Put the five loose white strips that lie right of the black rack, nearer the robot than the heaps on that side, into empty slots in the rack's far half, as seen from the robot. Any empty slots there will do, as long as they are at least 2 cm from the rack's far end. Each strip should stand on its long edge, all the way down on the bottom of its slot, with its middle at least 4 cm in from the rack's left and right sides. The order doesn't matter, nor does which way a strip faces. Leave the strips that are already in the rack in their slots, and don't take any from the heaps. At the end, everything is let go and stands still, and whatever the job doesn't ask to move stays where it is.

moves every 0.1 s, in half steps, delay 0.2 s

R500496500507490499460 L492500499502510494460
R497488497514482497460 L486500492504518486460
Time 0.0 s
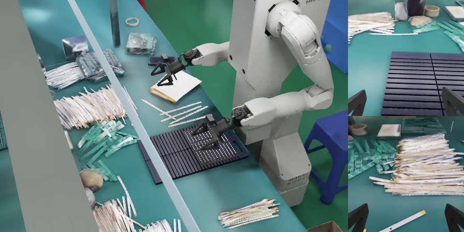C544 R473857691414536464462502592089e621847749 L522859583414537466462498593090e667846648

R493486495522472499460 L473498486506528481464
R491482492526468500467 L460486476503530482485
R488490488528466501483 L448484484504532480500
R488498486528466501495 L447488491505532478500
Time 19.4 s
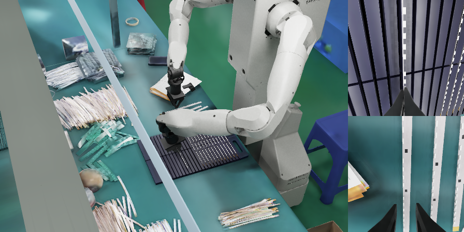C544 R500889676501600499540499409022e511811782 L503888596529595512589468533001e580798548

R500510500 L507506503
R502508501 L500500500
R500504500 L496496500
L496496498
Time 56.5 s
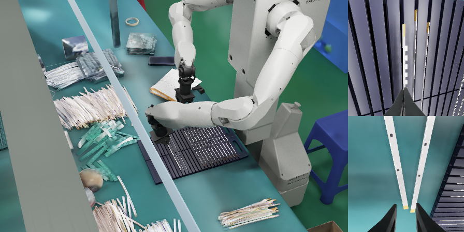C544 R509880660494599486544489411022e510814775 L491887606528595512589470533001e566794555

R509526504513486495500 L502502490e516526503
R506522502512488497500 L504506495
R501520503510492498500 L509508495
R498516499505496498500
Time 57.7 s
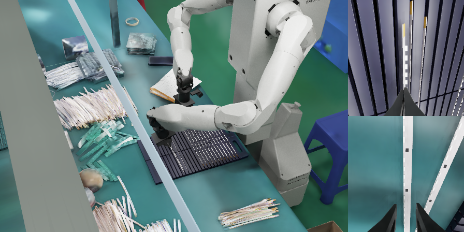C544 R510889662500600500554500416022e508816769 L493889605529595512589468534001e569800556

hold
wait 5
R500508500 L502504501
R499514502 L504506502
R499518502 L506508502
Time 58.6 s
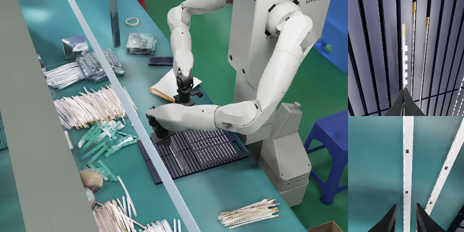C544 R510890662500600500554500416022e509817769 L492888605529595512589469534001e569800556

R501514503 L506506502
R500512500 L502508501
R500512500 L501508498
R500512500 L500510500
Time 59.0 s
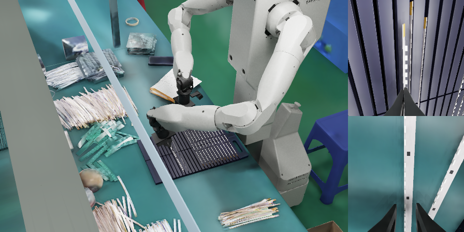C544 R510893662500600500554500416022e509818769 L493889606529595513589468534001e569801556

R502510501 L500510500e503516508
R500506500 L500508500e503514508
L504508502
L504506502
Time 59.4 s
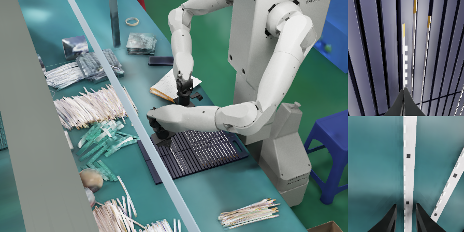C544 R510895662500600500554500416022e510818769 L493890605529595512589469534001e570802557

L504506502
L504506502
L504506502
L504506502
L504506502
R500500500500502500484 L500504500
R500500500500502500484 L496502500501504498500
R503500497498502499493 L491502496
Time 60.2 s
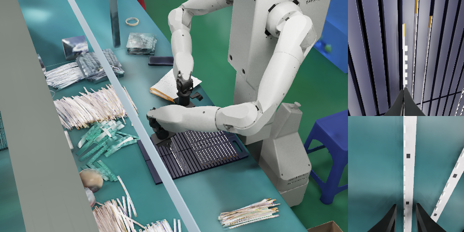C544 R510895662500600500554500416018e510818769 L493890605529595512589469534001e570803557

R505500498 L488502497
R505502498 L488502497497502507500
R505502498 L490504498494502513500
R503500497 L493506497491502522500
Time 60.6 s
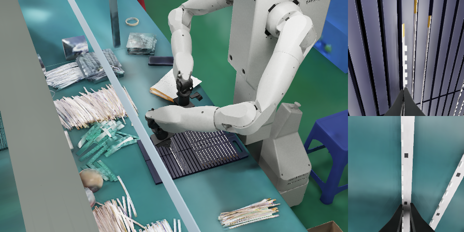C544 R509895663499600501554501416009e510818769 L493890605531594514588466533001e569802557

R503500497 L496508498489500526500
R505500498 L499510497487500531500
R503500497 L502512501488500534500
R505500498 L504514502488502532500e550528489
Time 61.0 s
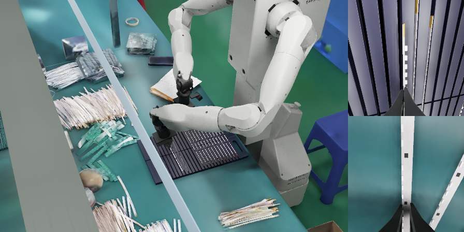C544 R509895663499600501554501416009e510818769 L493890605520598509591478535001e574803555

R505502498 L504514502491502527500
R503500497 L503516503494502515500
R503500497 L504514502497502507500
R505502498 L502514501
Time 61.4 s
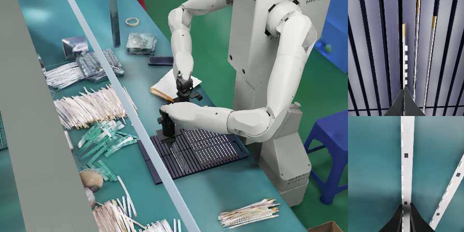C544 R509895663499600501554501416009e510818769 L493890605504600503593496536001e581806552

R505500498 L502514501
R505500498 L502514501
R505502498 L502514501
R503500497 L502514501
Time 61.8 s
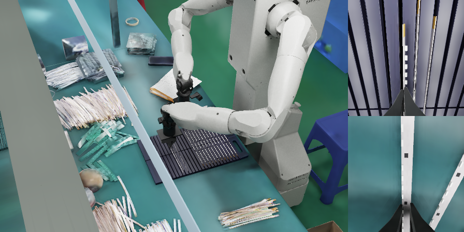C544 R509895663499600501554501416009e510818769 L493890605501600502593498535001e582806552

R503500497 L502514501
R505500498 L502498501
R505502498 L502482501
R505502498 L502478501502500490500
R503500497 L499476502507500479500
R505500498 L493474497511498470500
R505500498 L479466498513500469500
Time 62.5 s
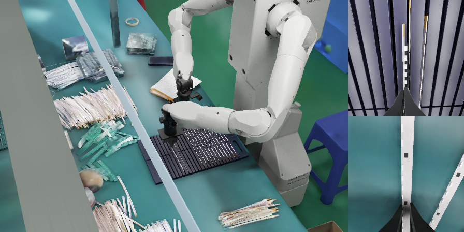C544 R509895663499600501554501416009e510818769 L495890606506600503594493535001e581805552

R505500498 L474466500512500477500
R503502497 L474470500507500483500
R503500497 L484486502503500493500
R505500498 L488500502
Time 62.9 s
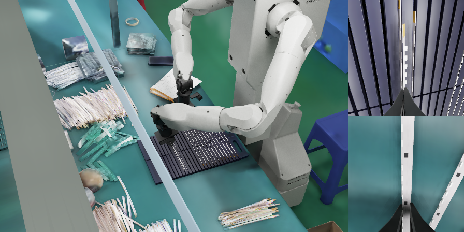C544 R509895663499600501554501416009e510818769 L496887605527596510590472534001e574802554

R505500498 L487504499
R503500497 L491502501
R505500498 L493502501
R505500498 L494502504
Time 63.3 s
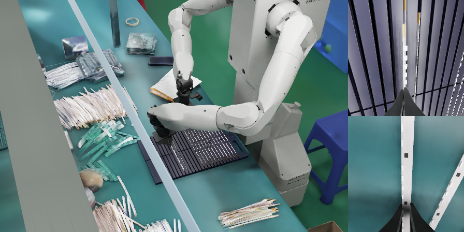C544 R509895663499600501554501416009e510818769 L494887605530595511589468533001e571801556

R505502498 L492498503
R503502497 L492494503
R503500497 L492492503
R505500498 L492492503
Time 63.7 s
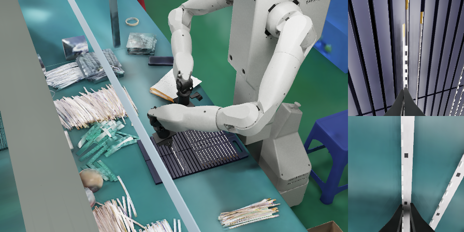C544 R509895663499600501554501416009e510818769 L494888605530595511589468533001e571802556

R505502498 L495494502
R505502498 L495494502
R505500498 L496496500
R505500498
R503502497
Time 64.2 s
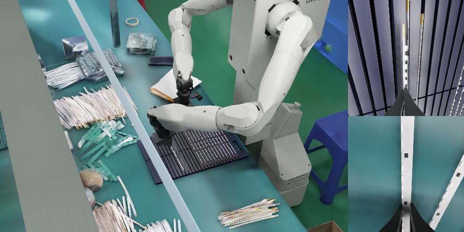C544 R509895663499600501554501416009e510818769 L494888605530595511589468533001e571802556

R503500497
R505500498
R505502498 L496504498
R505500498 L494508498
R505500498 L496510498
R505502498 L498510499
R505500498 L502510501
R505500498 L502512501
R503500497 L504508500
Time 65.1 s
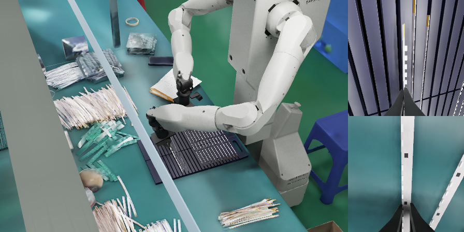C544 R509895663499600501554501416009e510818769 L492889605529595511589469533001e570802557

R505502498 L503506499
R505502498 L503504499
R503500497 L503504499
R503500497 L504504500
R503500497 L503504499
R505500498 L503504499
R505500498 L503504499
R505500498
R505502498 L498502499500498500500
R503500497 L494502498
R503500497 L493502497
R505500498 L491502496
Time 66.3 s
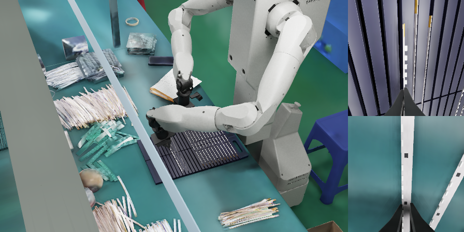C544 R509895663499600501554501416009e510818769 L492890605529595512589468533001e570803557

R505502498 L491502496498500506500
R503500497 L492502499495500511500
R503500497 L494504498492500518500
R505500498 L501506498490500524500
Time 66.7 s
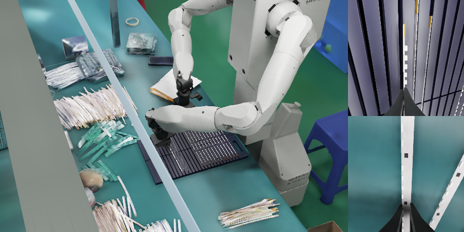C544 R509895663499600501554501416009e510818769 L492890605529595513589468533001e570803557

R505500498 L506504501488498528500
R505500498 L508504497487498529500
R503500497 L511504496489500526500
R503500497 L512504497491500520500
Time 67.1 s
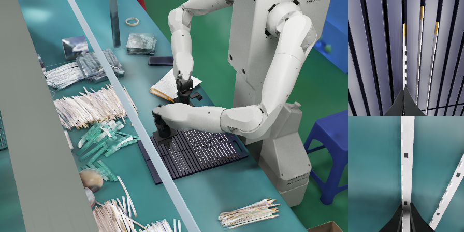C544 R509895663499600501554501416009e510818769 L491891606513599506593486535001e576805555

R505500498 L511500496496498509500
R503500497 L509498495
R505502498 L504498495
R505502498 L504498495
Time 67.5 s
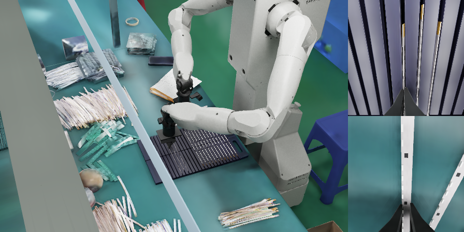C544 R509895663499600501554501416009e510818769 L492892606499600501594500535001e582807553

R503500497 L504498495
R503500497 L504498495
R505500498 L503498497
R505500498
R503500497
R503502497
